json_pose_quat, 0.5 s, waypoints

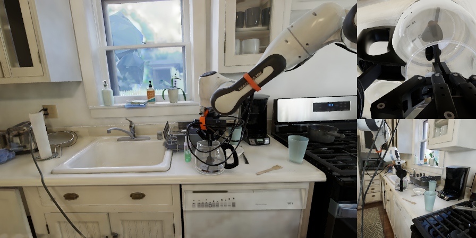R 675 160 132, 18 -18 -97, 71 71 0, 7. Camera 49 677 453, 85 -47 -23, -49 -87 -4
{"arm": {"position": [0.675, 0.160, 0.132], "rotation": [0.121, 0.378, 0.916, -0.050], "gripper": 0.007}}

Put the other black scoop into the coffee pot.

{"arm": {"position": [0.674, 0.160, 0.132], "rotation": [0.120, 0.378, 0.916, -0.050], "gripper": 0.020}}
